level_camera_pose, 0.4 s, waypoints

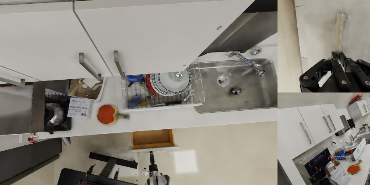R 125 1444 -322, -7 55 83, -4 -83 55, 17. Camera 1167, 1 99 16, 100 -1 0
R531861169493555583496417555017

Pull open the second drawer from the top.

R532861151494559581496419558000
